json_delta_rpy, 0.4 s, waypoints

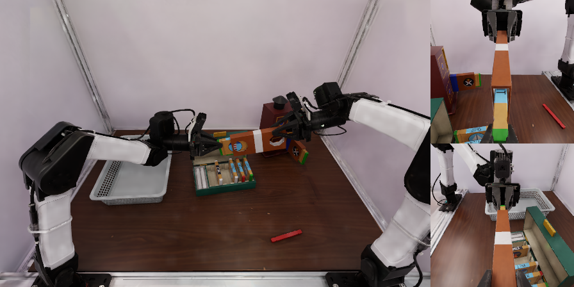R 340 -179 290, 0 96 -27, 100 -1 -1, 21. L 341 -2 232, -1 -100 -4, -100 1 1, 12. Camera -176 10 659, 77 0 -63, 0 -100 0

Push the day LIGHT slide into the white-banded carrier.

{"right": {"position": {"x": -2.1, "y": 2.8, "z": -1.4}, "rotation": {"roll": 0.5, "pitch": 0.0, "yaw": 0.5}, "grip": 0.00}, "left": {"position": {"x": -2.3, "y": -11.9, "z": 3.3}, "rotation": {"roll": -0.6, "pitch": -0.5, "yaw": 0.0}, "grip": 0.00}}
